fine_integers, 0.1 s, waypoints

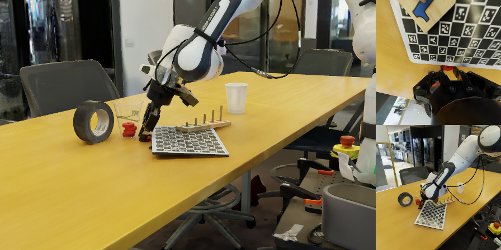R 655 67 16, 36 18 -92, -56 83 -5, 36. Camera -34 1153 349, 43 -87 -23, -90 -44 -2
65500,6663,1552,-8197,26090,972,3639

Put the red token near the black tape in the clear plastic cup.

64838,8009,1552,-8177,26202,956,0
